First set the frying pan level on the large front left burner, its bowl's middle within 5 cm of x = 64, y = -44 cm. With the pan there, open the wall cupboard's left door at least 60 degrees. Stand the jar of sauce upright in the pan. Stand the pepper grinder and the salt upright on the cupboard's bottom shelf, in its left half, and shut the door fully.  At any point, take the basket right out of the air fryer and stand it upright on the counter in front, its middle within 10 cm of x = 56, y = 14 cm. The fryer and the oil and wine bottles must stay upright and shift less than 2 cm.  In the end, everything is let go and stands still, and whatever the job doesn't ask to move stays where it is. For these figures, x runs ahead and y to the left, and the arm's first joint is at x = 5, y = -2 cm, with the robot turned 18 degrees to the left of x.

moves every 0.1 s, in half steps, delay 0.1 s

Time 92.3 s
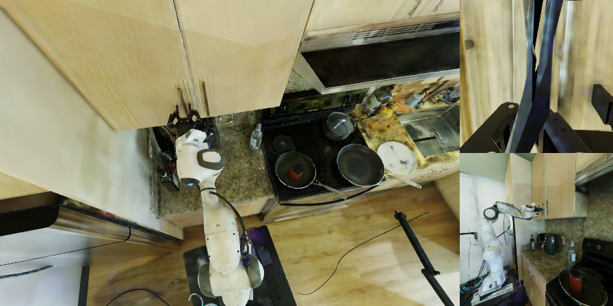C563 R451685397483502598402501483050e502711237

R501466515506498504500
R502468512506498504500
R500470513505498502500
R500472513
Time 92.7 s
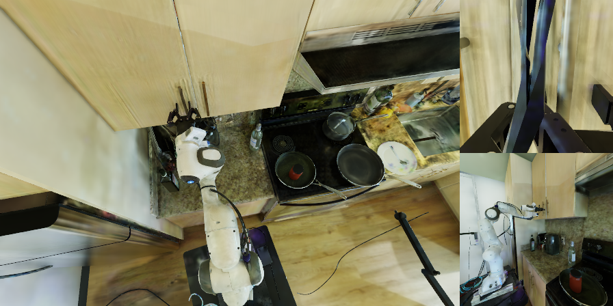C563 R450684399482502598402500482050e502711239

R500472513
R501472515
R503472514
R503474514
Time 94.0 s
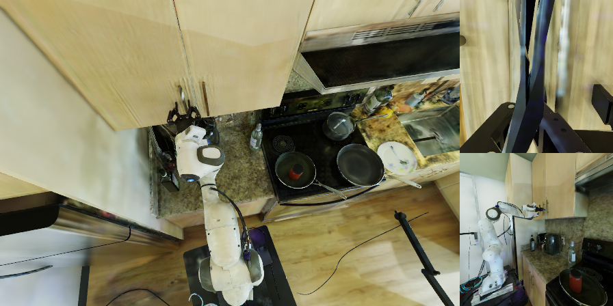C563 R450684400482501598402501482050e502711241

hold
hold
Re500500500
Re500500500
Re500500500
Re500500500
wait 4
R503500484500500500525
R507500466500500500525
R511500436501500502522
R519498408501500502514
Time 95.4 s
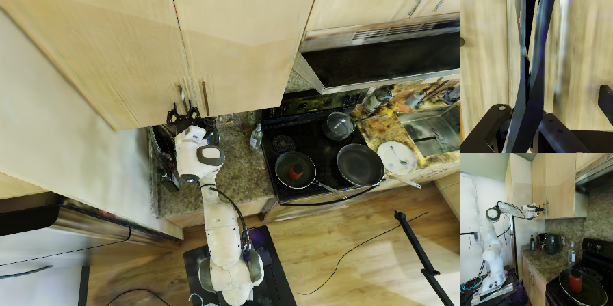C563 R449684400481502598402501481065e502711239

R529512387494502502505
R533530375490506502500
R532582390476510498500
R530628408464514496500
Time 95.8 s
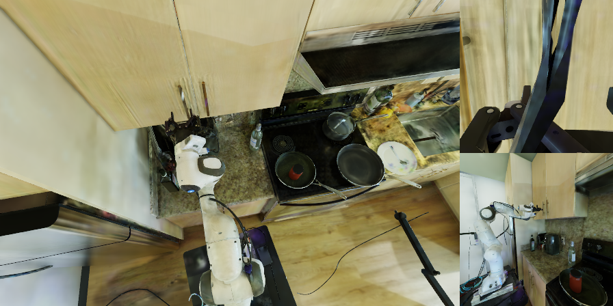C563 R450686388480504598402499481075e504712229

R525666429454516496500
R519684442449514493500
R519688453449514493500
R516686458449512493500
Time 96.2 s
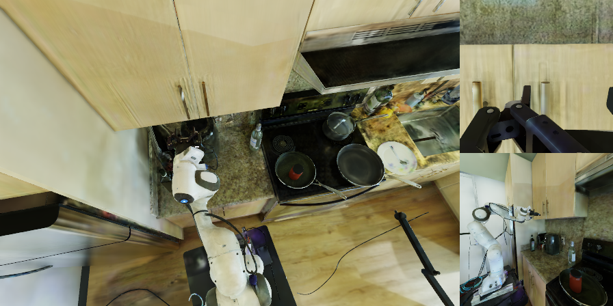C563 R450708380488525596401498488075e509713220

R517682466449510493500
R515680471449508493500
R510678481449506495500
R505678492449504495500
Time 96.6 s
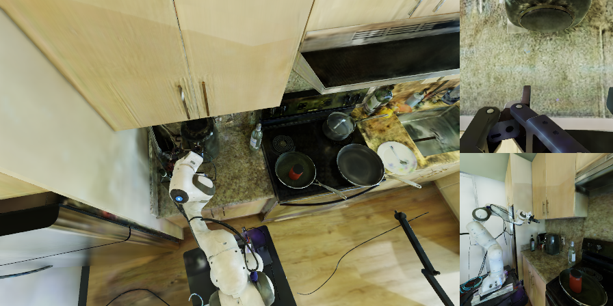C563 R451736377495549587400499495075e511713220

R503680503452502496500
R500678513452500496500
R499678520452500498500
R496674525452498498500
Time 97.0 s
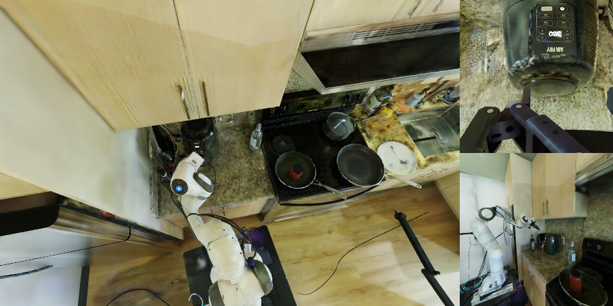C563 R451764377498569573400500498075e510712229

R496672529452496498500
R493668534454496498500
R492658541459496498500
R489652545461496499500
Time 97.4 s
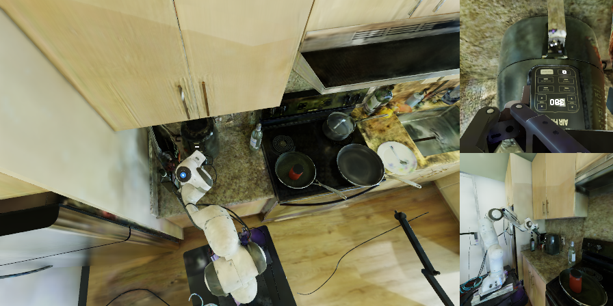C563 R450792380499584555400500497075e505711244

R489638547468498501500
R492626548475498501500
R495608549484498502500
R495594549490498502500
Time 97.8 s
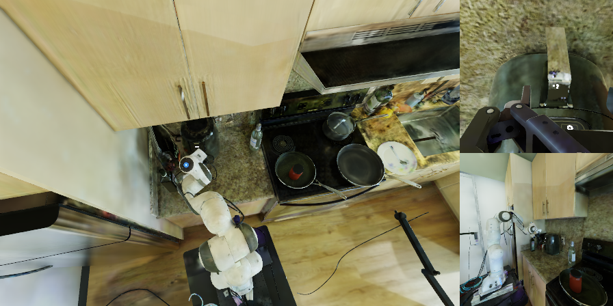C563 R449815385499591541400501497075e499715260

R497582550
R499574549
R502562546
R503550544
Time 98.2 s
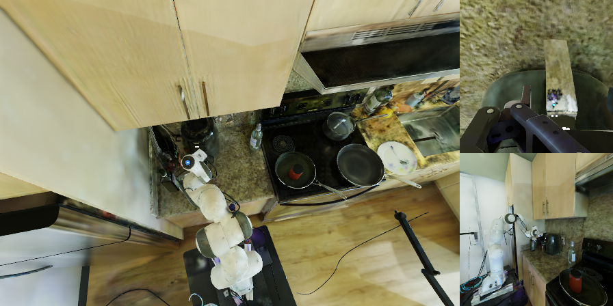C563 R448830390499593537400500496075e495719271

R507528536
R508508527
R508492521
R508486516
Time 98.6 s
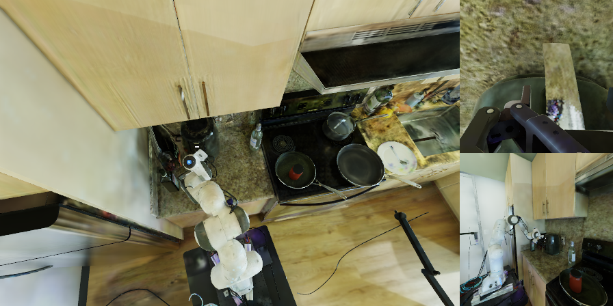C563 R447836393499593536400500496075e494722276

R509484514
R511486513
R510488509
R508492505
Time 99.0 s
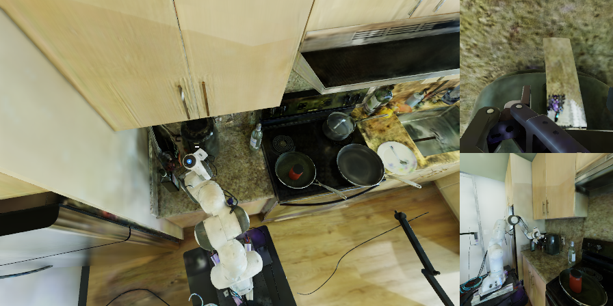C563 R448835395498593537400500496075e494723277

R504494500
R501496497
R501498497
R501498497
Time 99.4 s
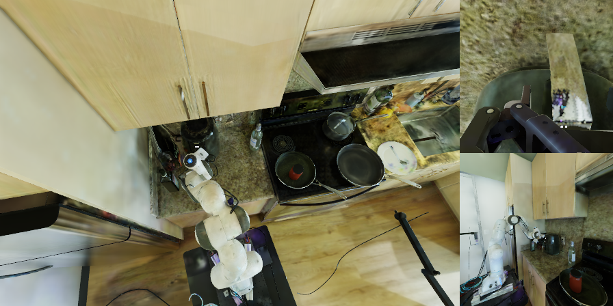C563 R448835395498593538400500496075e494723277

R500498496
R500498496
R500498496
R500498496
R500500496
R500500496
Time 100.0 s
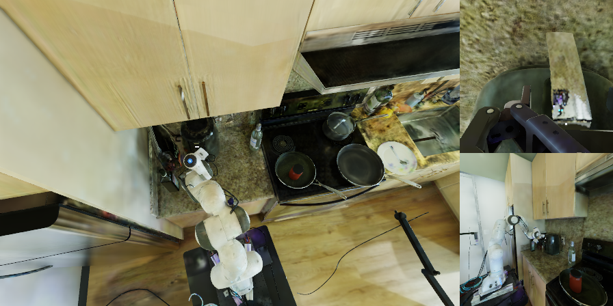C563 R448834395498593538400500496075e494722276

R500502496
R500502496
R500502496
R500500496
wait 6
R500502500500500500460
R500502500500500500460
R500502500500500500460
